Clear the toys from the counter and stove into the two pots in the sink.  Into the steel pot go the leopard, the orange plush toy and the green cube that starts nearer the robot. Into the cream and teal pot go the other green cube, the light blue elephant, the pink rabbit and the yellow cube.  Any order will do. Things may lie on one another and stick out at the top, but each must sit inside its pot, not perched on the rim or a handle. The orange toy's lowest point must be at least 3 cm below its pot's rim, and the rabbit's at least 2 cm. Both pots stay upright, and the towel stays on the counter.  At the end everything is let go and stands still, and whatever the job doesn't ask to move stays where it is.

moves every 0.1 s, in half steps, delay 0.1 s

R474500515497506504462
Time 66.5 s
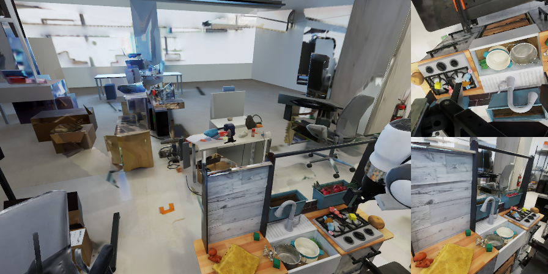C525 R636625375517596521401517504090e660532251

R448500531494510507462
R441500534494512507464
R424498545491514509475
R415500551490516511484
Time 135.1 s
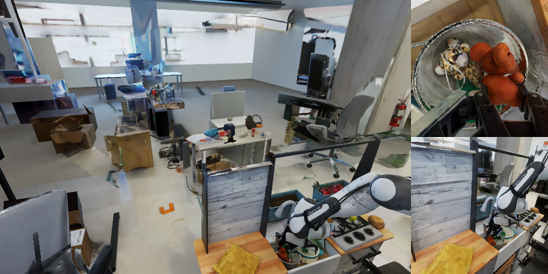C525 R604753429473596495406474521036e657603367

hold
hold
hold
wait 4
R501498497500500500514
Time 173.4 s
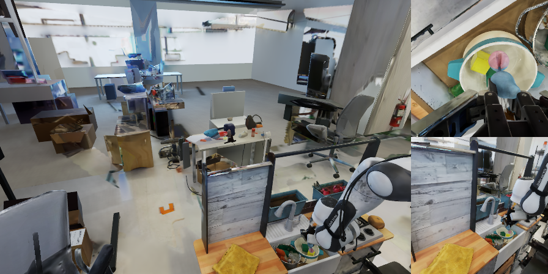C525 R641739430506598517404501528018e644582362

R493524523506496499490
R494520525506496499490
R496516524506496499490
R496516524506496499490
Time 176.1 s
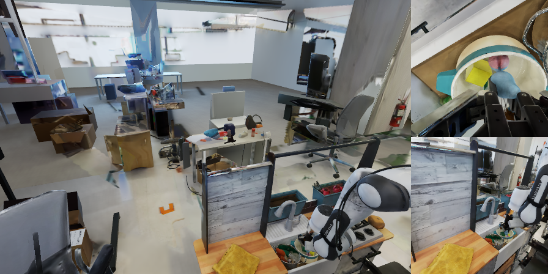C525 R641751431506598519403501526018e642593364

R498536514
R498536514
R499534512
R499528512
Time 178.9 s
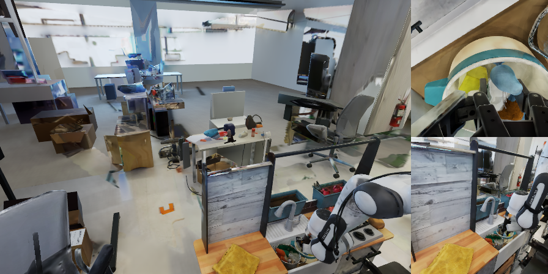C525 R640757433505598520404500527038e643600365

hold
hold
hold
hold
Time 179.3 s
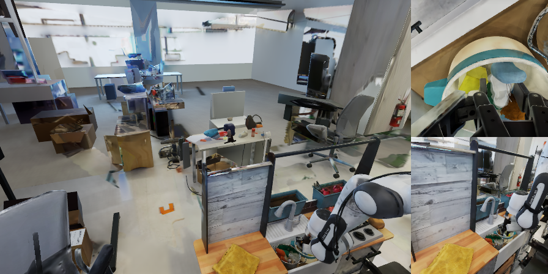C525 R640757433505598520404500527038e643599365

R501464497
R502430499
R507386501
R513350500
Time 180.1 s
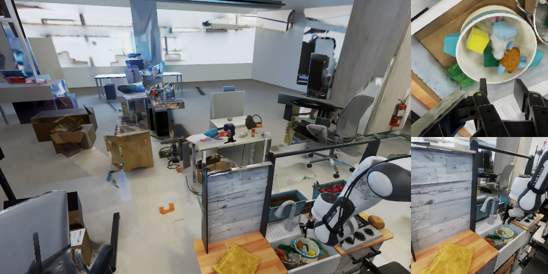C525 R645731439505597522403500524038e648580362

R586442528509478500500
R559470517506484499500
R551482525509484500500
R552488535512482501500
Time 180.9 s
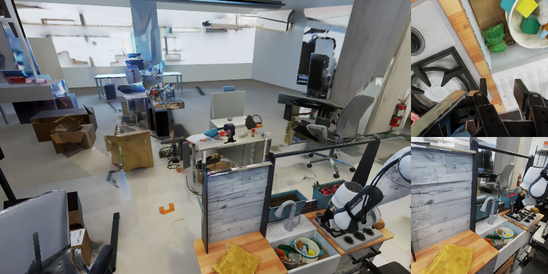C525 R667721447502596528400499508038e669574360

R571510566514480502500
R558514557512484501500
R563516559512486501500
R564518561512484501500
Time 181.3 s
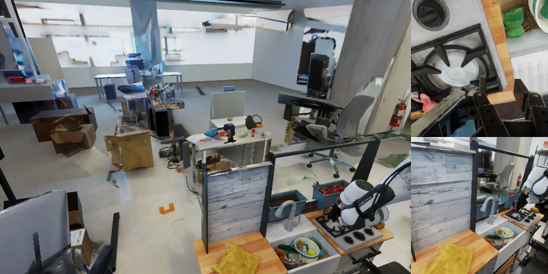C525 R677720454498595532400498500038e680578359

R569518567513482500500
R558518557511486499500
R564520556511486499500
R565520558511484499500
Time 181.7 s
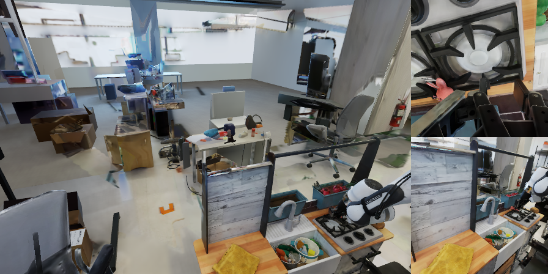C525 R687720460495593536400498492038e690583357

R567520564512484501500
R559520556511486499500
R555522552511488499500
R546524547509490500500
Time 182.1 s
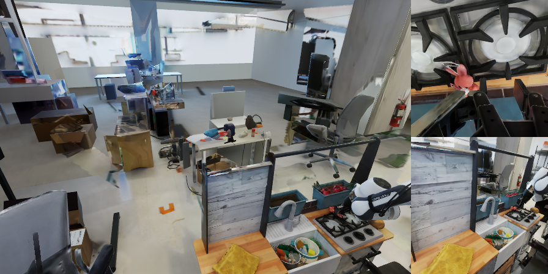C525 R697720466492592539401499484038e699589355

R536524543509490500500
R531524538506492499500
R527524534506494499500
R522524529506496499500
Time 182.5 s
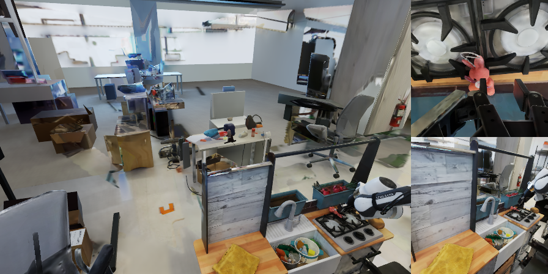C525 R702720470490591541402499479038e703594353

R516522525506496499500
R515522524
R516522521504496498500
R516522521
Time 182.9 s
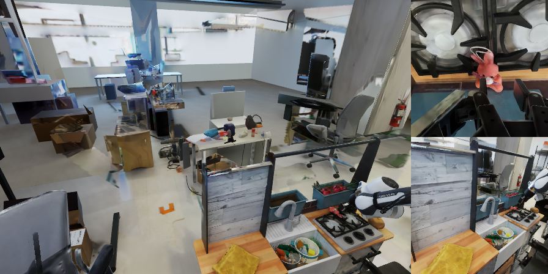C525 R705720473489590543403499477038e705598353

R512522516
R508524512
R502524510
R499524507
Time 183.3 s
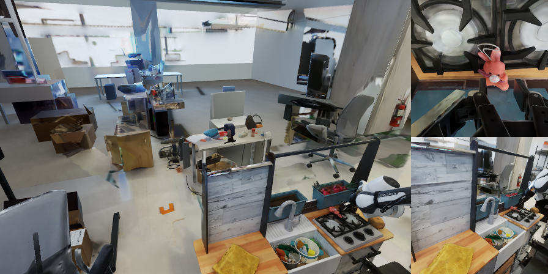C525 R707720474489590543403499476038e706599352

R499522507
R499522507
R499520507
R498514505
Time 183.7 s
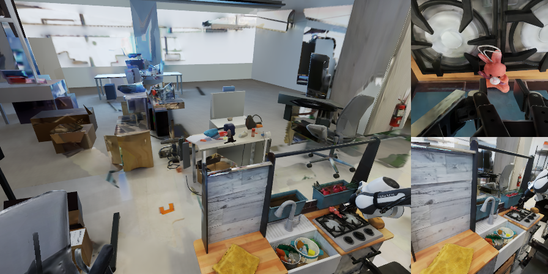C525 R707722474489590543403499476038e706601353

R498506505
R498500505
R498496505
R501496502
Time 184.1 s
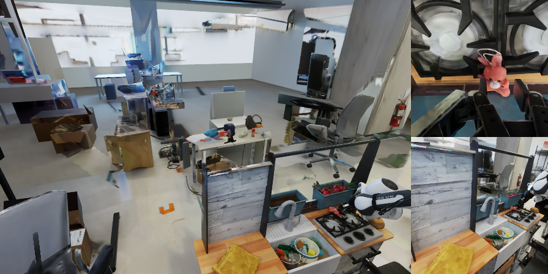C525 R706723475489589543403500475038e705603353

hold
R503498496
R503500496
R503500496
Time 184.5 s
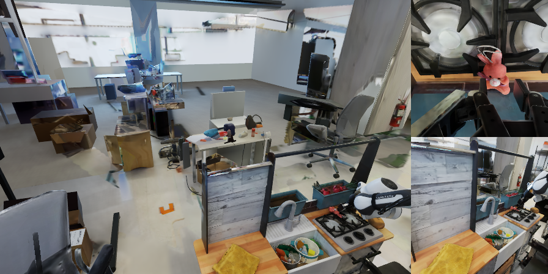C525 R706723475489589543403500476038e705603353

R503498496
hold
hold
hold
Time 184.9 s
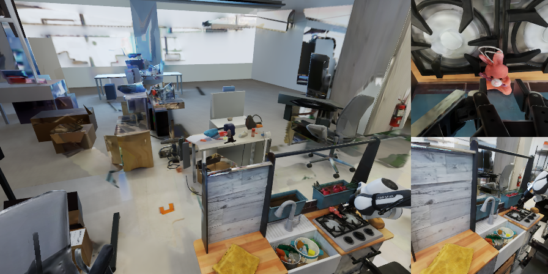C525 R707723475489589544403500476038e705603353

R496498497
R494516507503496501522
R494532516505496502522
R495534518505494502520
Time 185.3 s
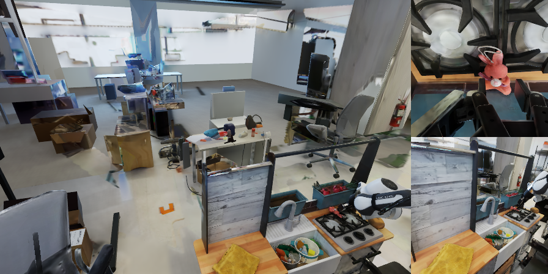C525 R706723475489589544403500476049e705604353

R497540526505494502510
R497540530507494501500
R496536535508494503500
R497532532508494503500
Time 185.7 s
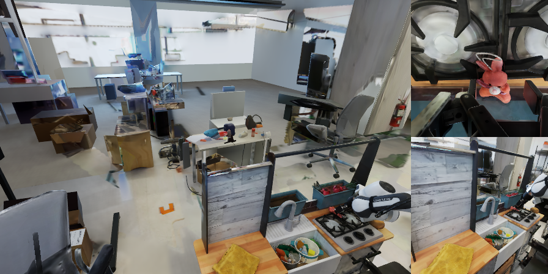C525 R705728477488589545403500474060e704609354

R501530530506496504500
R504528527506496504500
R503526525505496502500
R502526523504496503500
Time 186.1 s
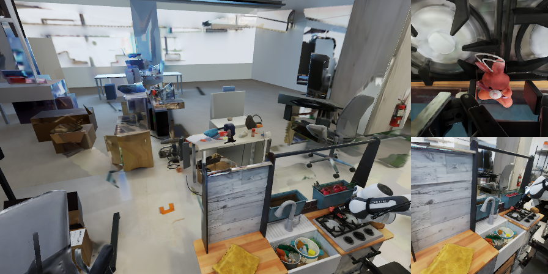C525 R705731479488588547404501473060e703614354

R502522519
R503518516
R503514512
R504510509
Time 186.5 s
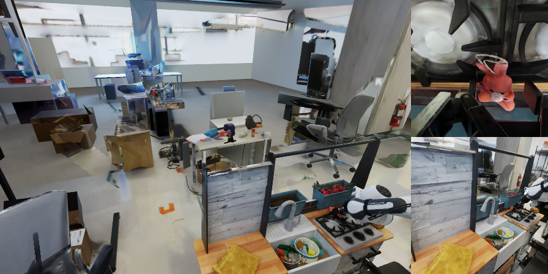C525 R704733481488587548404501472060e701618354

R503508507
R503508507
R504506505
R504506503
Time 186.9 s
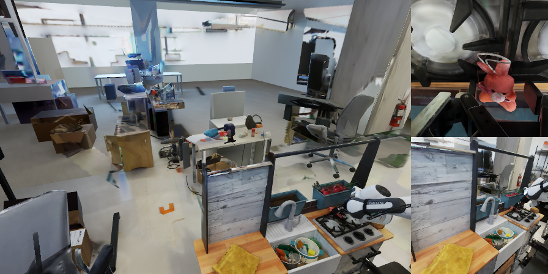C525 R704734482487587547404501472060e701619354

R503504501
hold
hold
hold
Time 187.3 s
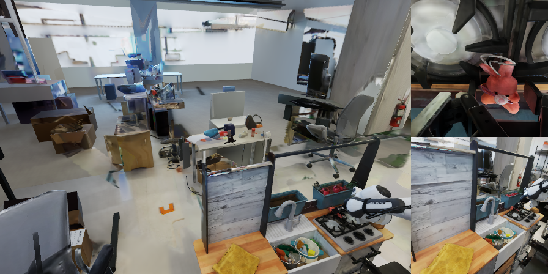C525 R705734482486587548404500472060e701621354

R498498496
R498498496
R498498496
R498498496
R498498496
R498498496
R498498496500500500460
R498498496500500500460
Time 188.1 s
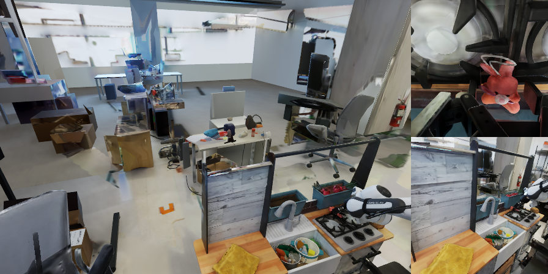C525 R705734482486587548404500472057e701621354

R498500496500500500460
R495502494500500500460
R492504493498498501463
R493506494498500501473
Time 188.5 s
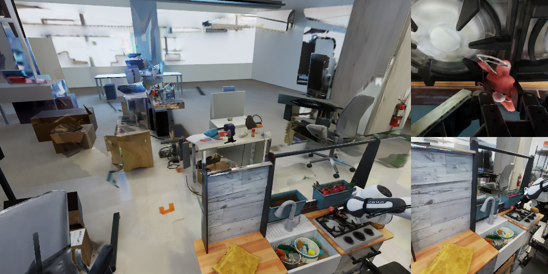C525 R705734482486587548404500472021e701621354

R499500498500500500479
R502500499500500500479
R502498499500500500479
hold
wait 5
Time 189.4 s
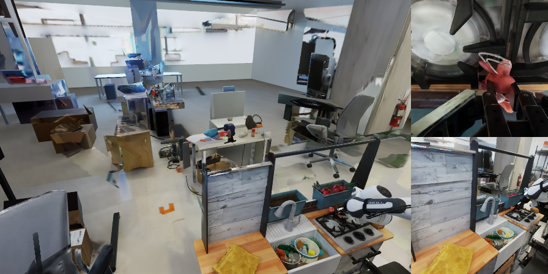C525 R704734482485587548404500471021e702619354

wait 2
R506470484
R509442467
R499426450495506503490
R486422436489514505490
R466432432482522508490
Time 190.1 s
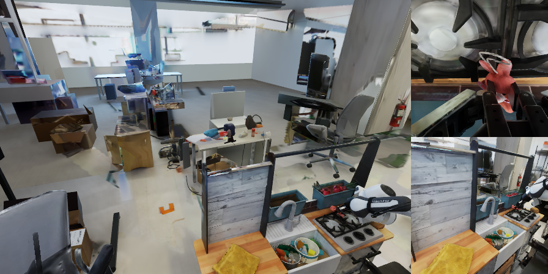C525 R705728478485587547404497473021e705611353

R451446432476528511490
R436458435475532512490
R427466439473534513490
R419472441474534510490
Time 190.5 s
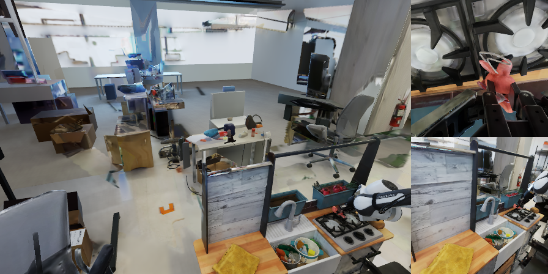C525 R697722468484591539402488488021e705597353

R415476445476532509490
R429478456478526506490
R429480461479526508490
R426482460477528508490
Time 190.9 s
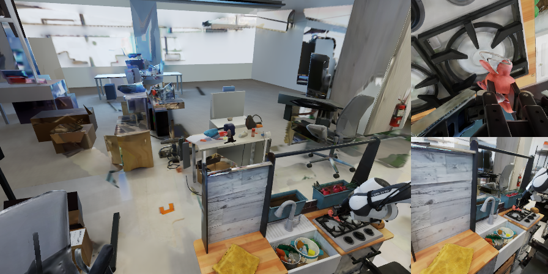C525 R686721460483594531402481503020e699587354

R444484471483522506490
R438484472483524506490
R434484471479528508490
R422486466476530509490
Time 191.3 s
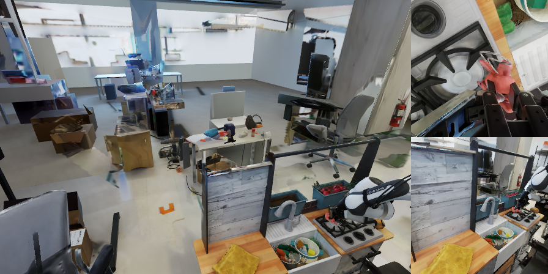C525 R677721453481595524405476518020e695582355

R412484464475532512490
R408486464475532512490
R407488462475534512490
R432488477481524507490
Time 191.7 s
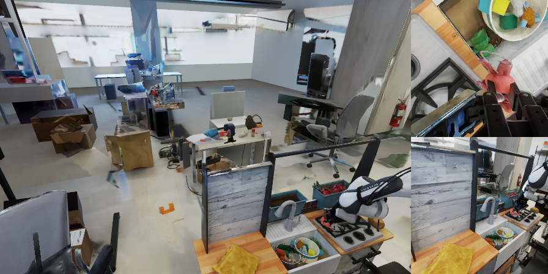C525 R666721446477596515411473537020e691579356

R434492478481524507490
R434496478480526509490
R432504477478530510490
R428510478477532513490
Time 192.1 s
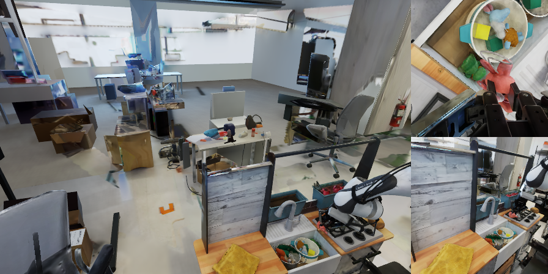C525 R658723440473596508418473551020e688577356

R428520483477530513490
R430530487477530513490
R441544497485520509490
R452552507492512506490
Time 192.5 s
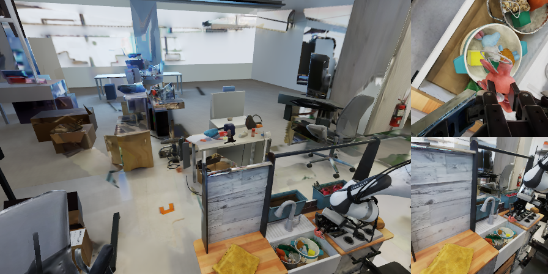C525 R651726434469595502428475565020e686578357

R464554517497506504490
R471550527
R477544535
R478538539
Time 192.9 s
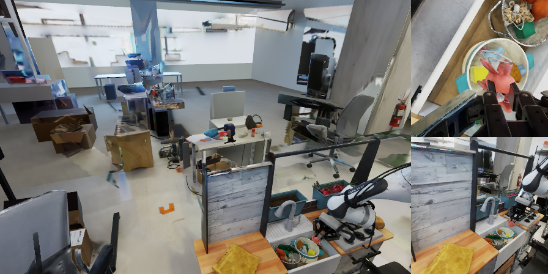C525 R648732430467594499430476567020e686582359

R478534539
R478530539
R478530539
R478530539
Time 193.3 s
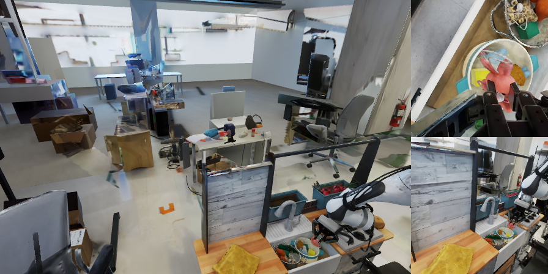C525 R647736430467594499430476567020e685585360

R480526538
R483520539
R483516539
R483512539
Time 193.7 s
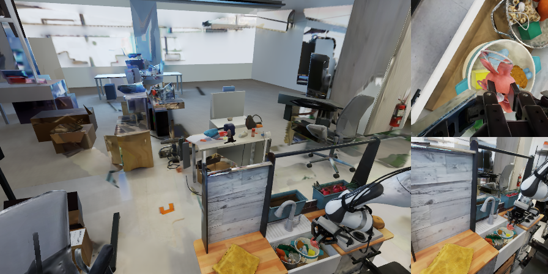C525 R647737430467594499430476567020e685587361

R483510539
R482510537
R485510534
R490508527
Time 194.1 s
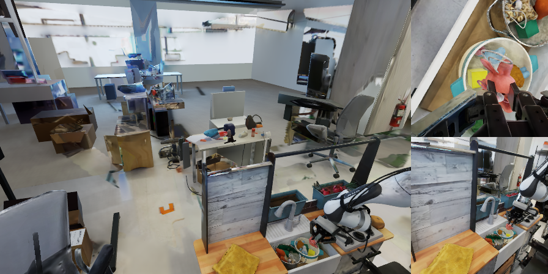C525 R645738433467594500430475567020e684588361

R500504518
R504502509
R508498503
R505496497
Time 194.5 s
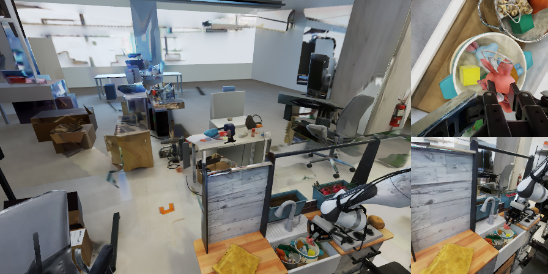C525 R645739436468595502430475567020e682590362

R502496495
R500496496
R500496496
R500496496
R500496496
R499496494
R499496494
R497496495
R497496495
R497496495
R496496497
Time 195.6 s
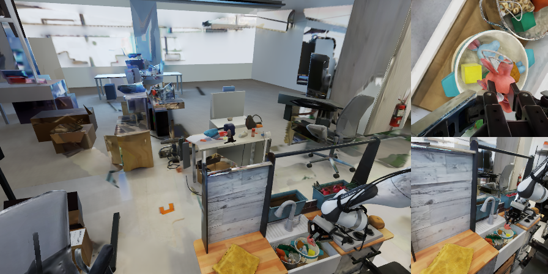C525 R645739435468595501430475567020e683590362

R499496498
R500496500
R500496500
hold
R502512499
R504526500
R504530500
R507538501
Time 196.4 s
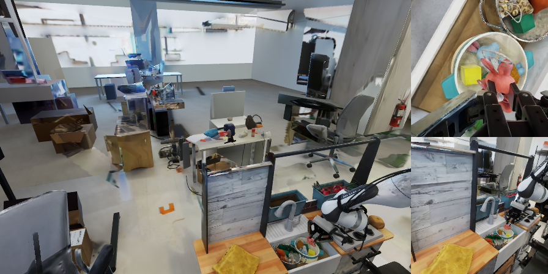C525 R645740435467594501430475567020e683590362

R509544505
R509544509
R509546514
R508544516
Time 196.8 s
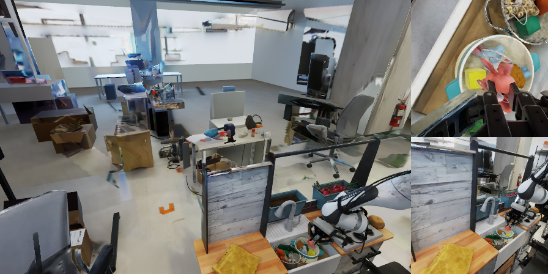C525 R645742433467594500431476568019e684592362

R508544518
R508544518
R508540518
R508534516
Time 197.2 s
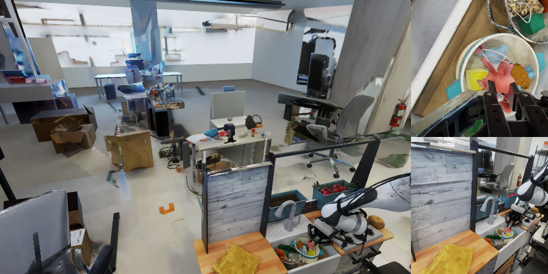C525 R645745433467594500431476568019e684594362

R506530517
R506526517
R506524517
R505524515
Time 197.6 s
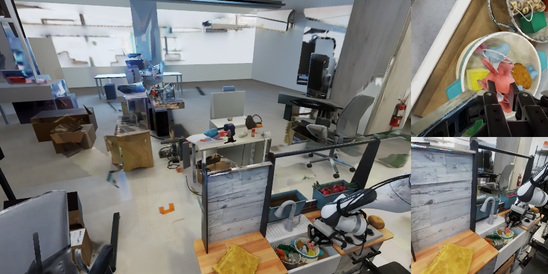C525 R646746434467594500431475568019e684596363

R505524511
R502520508
R501512506
R498504505
